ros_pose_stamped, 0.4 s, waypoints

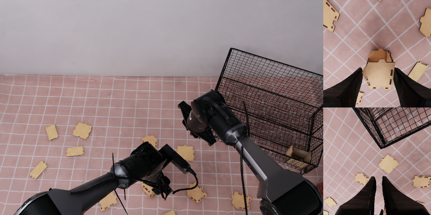R 363 -87 153, 15 9 -98, -77 -62 -17, 12. L 231 32 70, 1 0 -100, -70 -71 -1, 51. Camera 18 8 939, 47 0 -88, 0 -100 1
right_pose: {position: {x: 0.3628, y: -0.0874, z: 0.1535}, orientation: {x: -0.897, y: 0.433, z: -0.049, w: 0.072}}
right_gripper: {position: 0.0115}
left_pose: {position: {x: 0.2312, y: 0.0320, z: 0.0704}, orientation: {x: -0.926, y: 0.378, z: -0.003, w: 0.003}}
left_gripper: {position: 0.0506}

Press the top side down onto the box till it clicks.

right_pose: {position: {x: 0.3625, y: -0.0872, z: 0.1533}, orientation: {x: -0.897, y: 0.433, z: -0.048, w: 0.073}}
right_gripper: {position: 0.0112}
left_pose: {position: {x: 0.2238, y: 0.0406, z: 0.0398}, orientation: {x: -0.924, y: 0.380, z: 0.025, w: 0.020}}
left_gripper: {position: 0.0395}
